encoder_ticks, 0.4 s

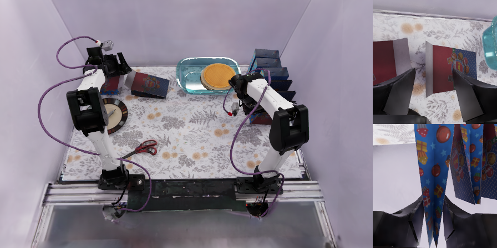R joints 18 99 80 -76 37 -73, 310 -340 176, 11 -61 -78, 99 8 8, 27. L joints 13 112 87 -11 27 -6, 530 349 161, 80 -28 -53, -9 -93 35, 66. Camera -220 27 942, 49 0 -87, 2 -100 1
2256,3178,2953,1185,2471,1219,27,2199,3327,3043,1918,2359,1982,66

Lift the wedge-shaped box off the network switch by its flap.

2209,3224,2942,1183,2567,1208,0,2200,3325,3038,1919,2362,1983,65
